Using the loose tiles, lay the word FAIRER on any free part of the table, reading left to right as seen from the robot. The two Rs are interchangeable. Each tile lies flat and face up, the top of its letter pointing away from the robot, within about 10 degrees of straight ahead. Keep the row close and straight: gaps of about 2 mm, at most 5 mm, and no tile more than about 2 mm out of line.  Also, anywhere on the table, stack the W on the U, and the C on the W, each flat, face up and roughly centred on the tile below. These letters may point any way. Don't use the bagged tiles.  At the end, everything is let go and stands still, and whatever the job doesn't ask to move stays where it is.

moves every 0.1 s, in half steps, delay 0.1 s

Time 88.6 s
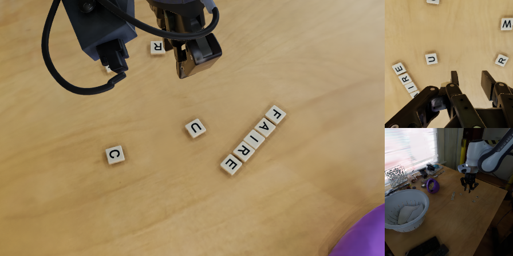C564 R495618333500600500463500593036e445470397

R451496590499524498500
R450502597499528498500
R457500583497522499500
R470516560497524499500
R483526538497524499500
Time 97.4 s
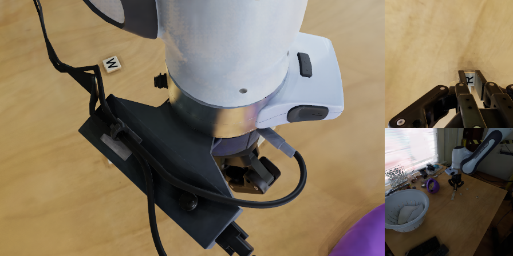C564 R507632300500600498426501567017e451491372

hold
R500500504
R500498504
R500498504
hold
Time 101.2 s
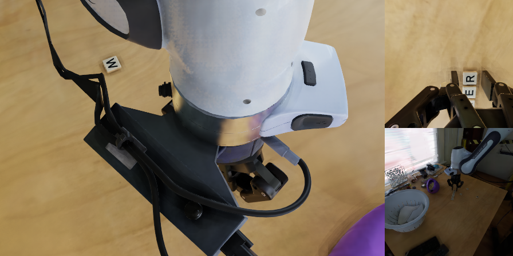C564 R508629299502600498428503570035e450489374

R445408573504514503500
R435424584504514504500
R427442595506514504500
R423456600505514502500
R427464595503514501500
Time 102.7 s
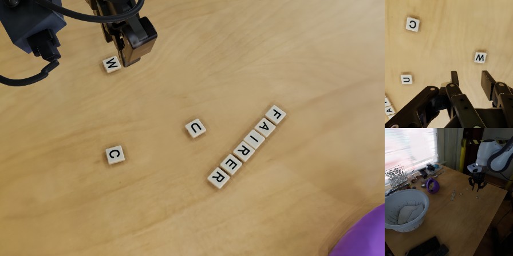C564 R479619336501600500448500586035e440468399

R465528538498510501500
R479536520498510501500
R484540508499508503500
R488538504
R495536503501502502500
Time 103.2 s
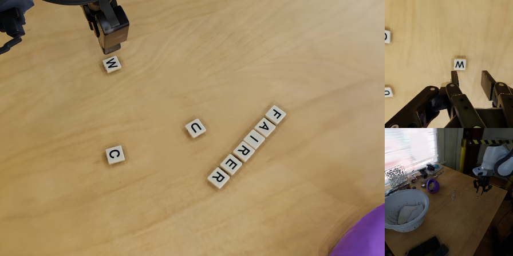C564 R475625340501600499456501590035e439468399

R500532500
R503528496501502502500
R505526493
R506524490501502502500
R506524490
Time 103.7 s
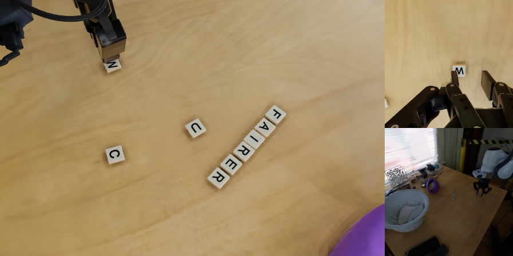C564 R475629340501600500459501591035e440470395

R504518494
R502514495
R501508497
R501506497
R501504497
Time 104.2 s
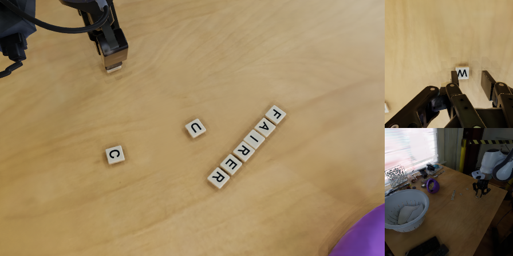C564 R475630340501600500459500591035e440471393

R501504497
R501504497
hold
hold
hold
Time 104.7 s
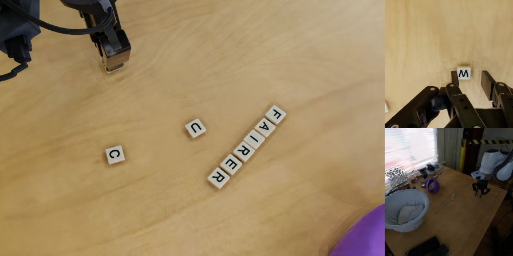C564 R476631339500600500458500591035e441472392

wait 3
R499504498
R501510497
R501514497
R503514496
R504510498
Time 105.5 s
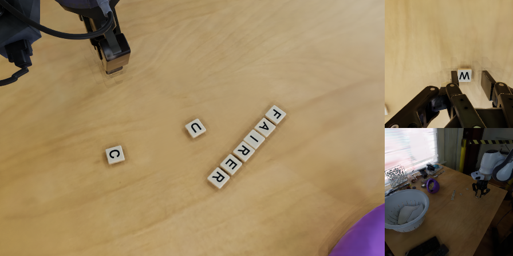C564 R475632339500600500458500591035e441472391

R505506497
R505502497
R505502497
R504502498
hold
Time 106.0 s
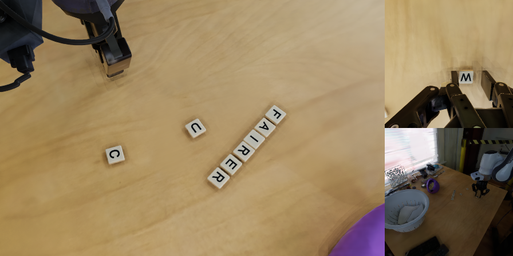C564 R476633339500600500458500591035e441473390

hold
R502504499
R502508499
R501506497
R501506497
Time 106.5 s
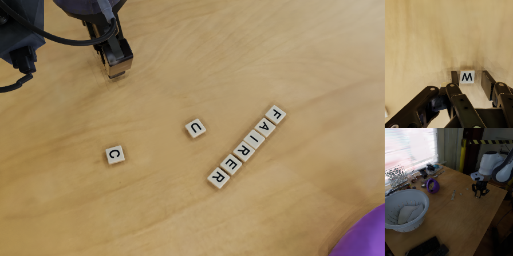C564 R476634339500600500458500591035e441473389

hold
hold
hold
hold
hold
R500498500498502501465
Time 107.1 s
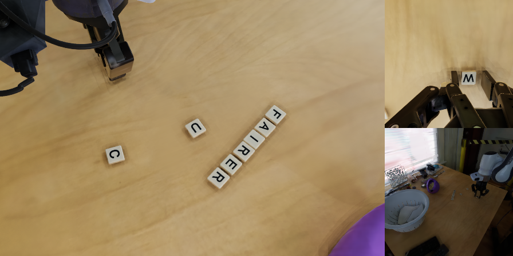C564 R476634338500600500458500591035e442474389

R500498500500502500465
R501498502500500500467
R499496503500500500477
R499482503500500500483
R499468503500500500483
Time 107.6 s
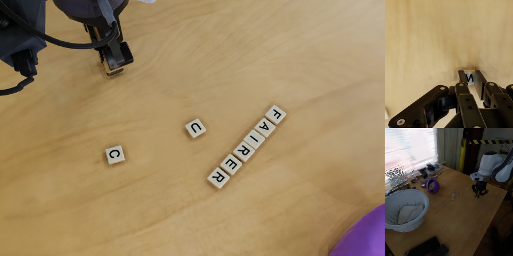C564 R476634338500600500458500591017e441473391

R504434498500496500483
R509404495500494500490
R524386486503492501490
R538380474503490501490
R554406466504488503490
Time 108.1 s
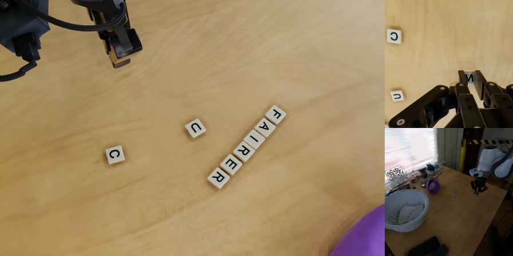C564 R481622334501600498456503590017e440470395

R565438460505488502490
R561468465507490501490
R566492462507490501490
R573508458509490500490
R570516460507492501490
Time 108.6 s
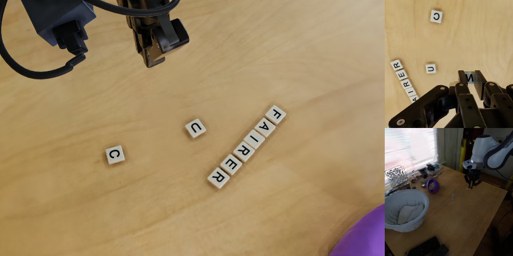C564 R494613325502600496451504587017e442470396

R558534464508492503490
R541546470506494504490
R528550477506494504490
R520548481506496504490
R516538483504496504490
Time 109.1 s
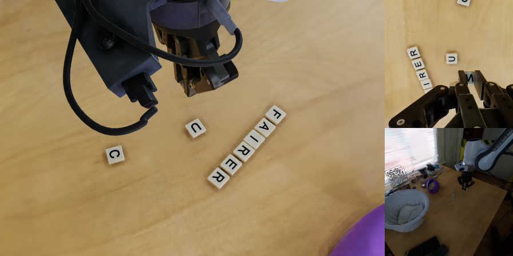C564 R501620321502600498448503585017e445475389

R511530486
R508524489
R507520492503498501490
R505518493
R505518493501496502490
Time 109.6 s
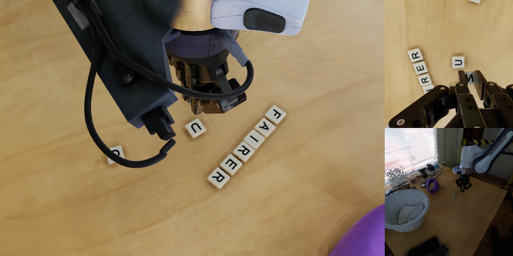C564 R502624319501600499447501585017e447479384

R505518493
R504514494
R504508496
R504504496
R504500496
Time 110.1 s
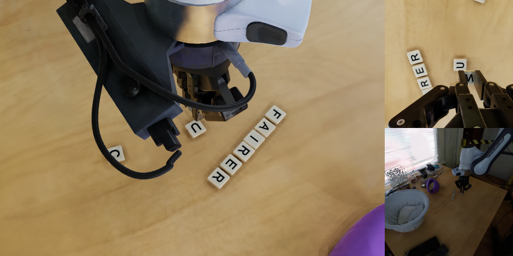C564 R502627319500600500446500584017e448480382

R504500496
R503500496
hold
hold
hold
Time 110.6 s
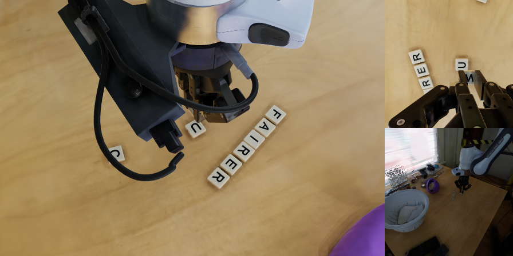C564 R503627318500600499445501584017e448481381

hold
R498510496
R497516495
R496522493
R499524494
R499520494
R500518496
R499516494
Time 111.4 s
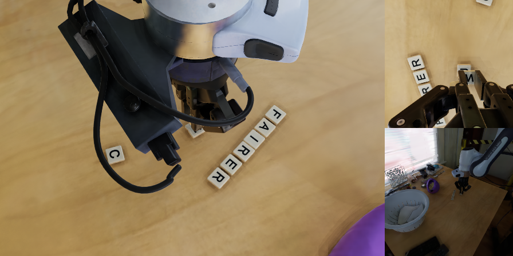C564 R502631317500600499445500584017e449483379

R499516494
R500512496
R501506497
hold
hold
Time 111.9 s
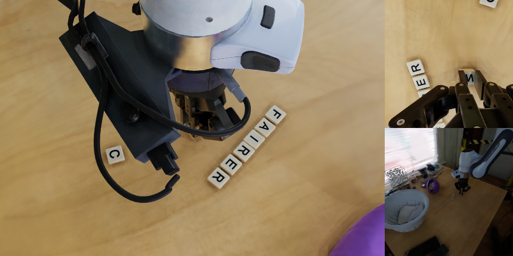C564 R502633317500600499445500584017e449484378

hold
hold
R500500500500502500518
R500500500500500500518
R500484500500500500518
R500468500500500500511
